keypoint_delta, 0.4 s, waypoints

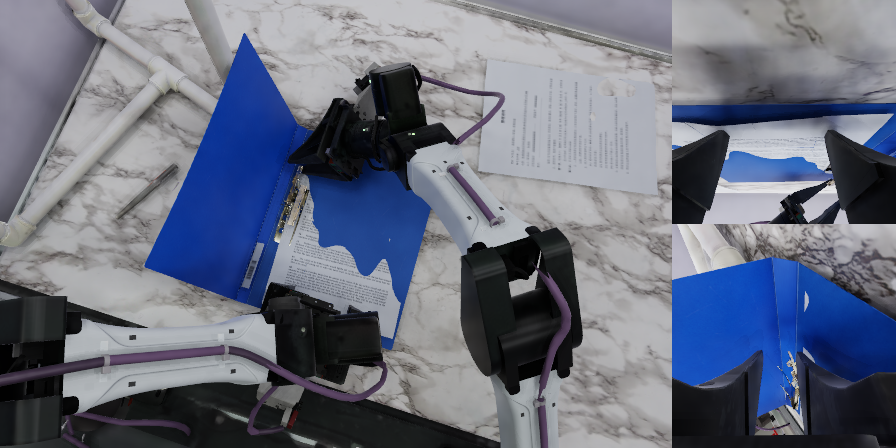R -50 714 282, -78 58 23, 54 82 -20, 33. L -25 735 53, 5 99 13, -95 1 31, 89. Camera 748, 0 97 24, 100 0 0

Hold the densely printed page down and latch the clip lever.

R500500500497495502501503502 L494526499490499485490503485
